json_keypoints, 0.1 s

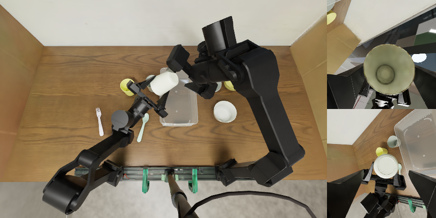R 316 -21 361, 33 55 -77, -29 -71 -64, 86. L 326 38 287, 69 -67 26, 43 67 60, 69. Camera 62 31 788, 32 -1 -95, 0 -100 0
{"right": {"points": [276.3, -87.0, 452.4, 331.0, 17.1, 394.3, 300.4, -58.5, 326.7]}, "left": {"points": [242.7, 118.6, 256.7, 345.1, 67.8, 314.2, 306.8, 7.9, 260.5]}}

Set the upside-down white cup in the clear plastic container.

{"right": {"points": [281.4, -76.4, 432.8, 336.2, 28.6, 376.5, 305.6, -45.9, 307.6]}, "left": {"points": [242.7, 118.6, 257.0, 342.9, 64.2, 311.3, 309.2, 11.4, 264.0]}}
